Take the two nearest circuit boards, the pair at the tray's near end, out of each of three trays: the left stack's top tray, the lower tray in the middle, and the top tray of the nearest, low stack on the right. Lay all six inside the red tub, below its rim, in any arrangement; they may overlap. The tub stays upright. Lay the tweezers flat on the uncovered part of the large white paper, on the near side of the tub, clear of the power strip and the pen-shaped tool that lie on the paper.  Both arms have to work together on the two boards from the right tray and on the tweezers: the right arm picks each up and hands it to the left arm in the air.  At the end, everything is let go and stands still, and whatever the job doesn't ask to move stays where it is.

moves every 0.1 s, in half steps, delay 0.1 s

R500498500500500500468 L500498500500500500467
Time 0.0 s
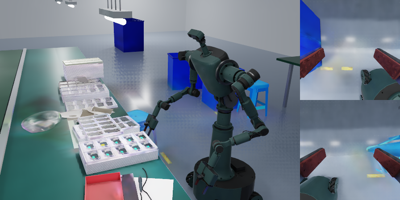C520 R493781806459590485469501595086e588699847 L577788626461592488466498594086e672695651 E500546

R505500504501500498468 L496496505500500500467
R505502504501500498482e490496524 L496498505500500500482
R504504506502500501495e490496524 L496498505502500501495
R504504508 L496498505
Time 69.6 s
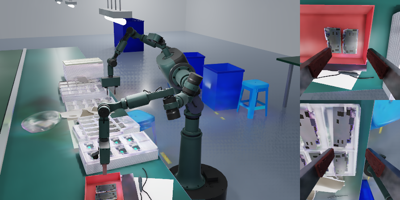C520 R417702821499600501595501530055e463573840 L447693536495600498482501598061e521608551 E511562

R494506460e487510477
R499502496
hold
hold
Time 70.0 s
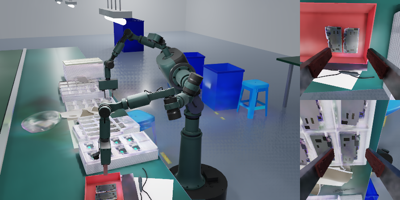C520 R416703815500600499596500529055e458575833 L448693535495600498482501598061e521608550 E511562

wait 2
R498520506e491512495
R494558513504500501500e475538486
R496564513e473544485
R501532504e487522494
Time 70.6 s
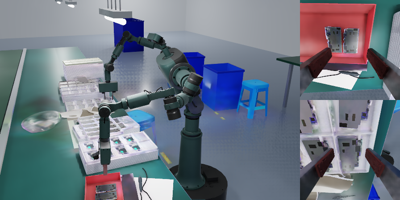C520 R416712818500600501596499529055e456579832 L447693535495600498482501598061e521608551 E511562

R500506500
hold
hold
hold
R501502498500500500480
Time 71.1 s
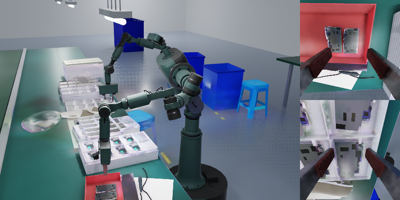C520 R416712818500600501596499529055e455581831 L447693535495600498482501598061e521608551 E511562

R500504494500500500480
R501508496500500500493
R502512501
R502510501
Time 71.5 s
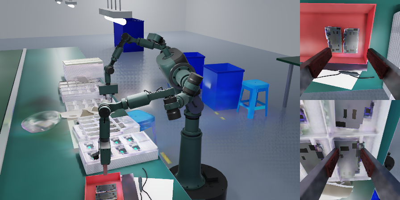C520 R416714817500600501596499529037e455582831 L447693535495600498482501598061e521608551 E511562

R502510501
R508506502
R511502504
R510502503
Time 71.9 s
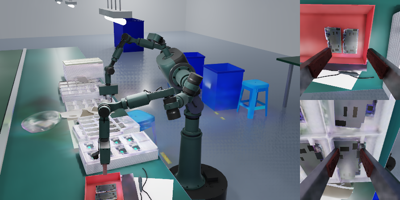C520 R416714817499600500596501529035e455582831 L447693536495600498482501598061e521608551 E511562

R510502503
R513502504
R513502504
R508502502
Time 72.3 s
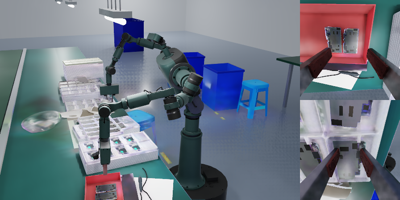C520 R417714817499600500596501530035e455581831 L447693535495600498482501598061e521608551 E511562

R504500501
R502488501
R503478499
R501484498
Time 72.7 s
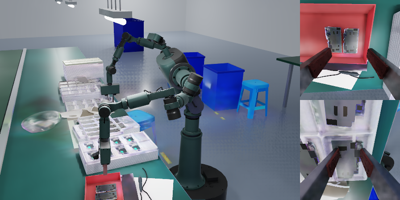C520 R418712817499600501596500530035e456580831 L447693535495600498482501598061e521608551 E511562

R498498499
R498504499
R498504499
R496504499
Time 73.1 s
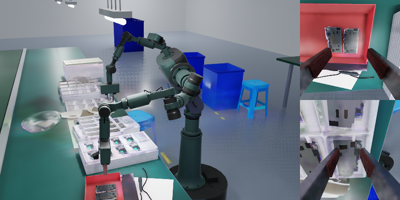C520 R418712818500600501596500529035e456579831 L447693535495600498482501598061e521608551 E511562

R496504499
R498504499
hold
hold
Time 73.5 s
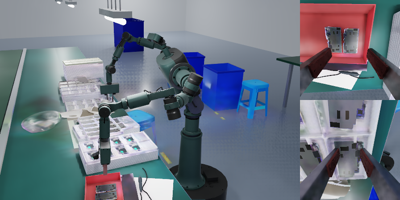C520 R418712818500600501596500529035e456580831 L447693535495600498482501598061e521608551 E511562

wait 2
R499502497500500500520
R497502495500500500520
R497500495500500500506
R499504497
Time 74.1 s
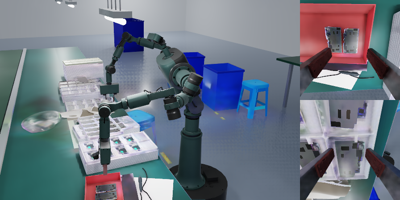C520 R417712817500600501596500529055e456580831 L447693535495600498482501598061e521608551 E511562

R500506500
R502506501
R500504500
R500504500
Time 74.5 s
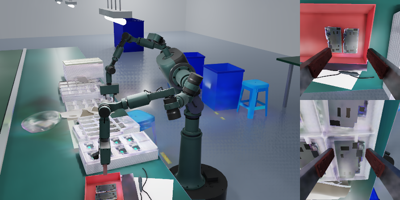C520 R418713817500600501596500529055e455580831 L447693535495600498482501598061e521608551 E511562

R500506500
R500506500
R500506500
R500506500
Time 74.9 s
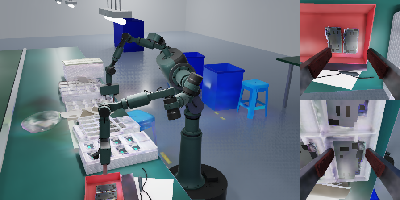C520 R418714817500600501596499529055e455581830 L447693535495600498482501598061e521608551 E511562

R500506500
R500506500
R500506500
hold
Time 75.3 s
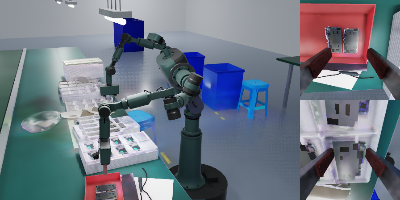C520 R418715817500600501596500529054e455582830 L447693536495600498482501598061e521608551 E511562

hold
hold
hold
R500500500500500500460
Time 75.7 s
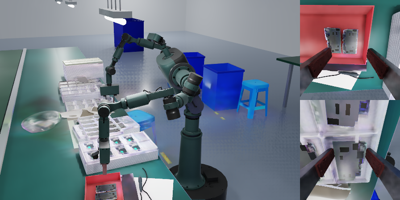C520 R418715817500600501596500529054e455582831 L447693536495600498482501598061e520608551 E511562

R500500500500500500460
R500502500500502500460
R500502500500500500460
R500500500500500500460
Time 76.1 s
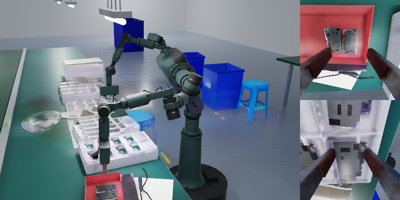C520 R417715817499600500596501529049e455581831 L447693536495600498482501598061e520608551 E511562

R500488500
R500478500
R500474500
R500474500
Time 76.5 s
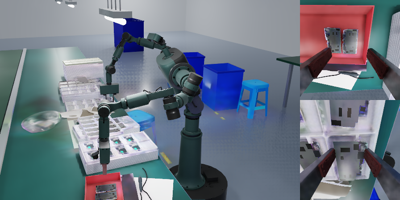C520 R417711817499600501596500529049e456579831 L447693536495600498482501598061e520608551 E511562

R498472499
R500484500
hold
hold
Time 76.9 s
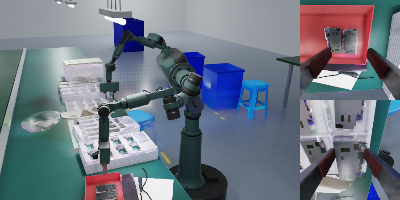C520 R417708818499600501596500529049e458577831 L447693536495600498482501598061e520608551 E511562

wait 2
R495496484e496500486
R482484438502498501490e494498460
R472468378501498503490e491494430
R476456324501496504490e494492401
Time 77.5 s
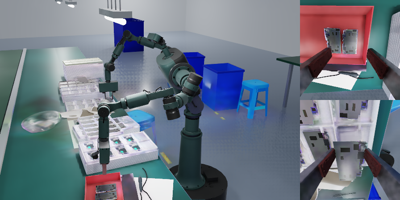C520 R414704804499600502596501528049e457576822 L446693536495600498482501598061e520608551 E511562

R495448284e503492379
R526444261497496501490e513494368
R561446255e524496365
R590450264e535502371
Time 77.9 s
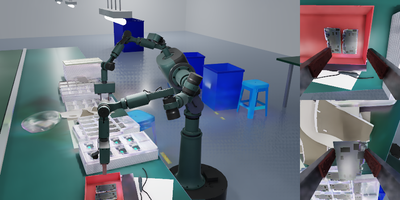C520 R419692755497600501596503529049e460575797 L446693536495600498482501598061e520608551 E511562

R610456294499498497490e542506383
R612464334497498495490e541506404
R595474381e535506429
R561486434501500498490e522506459
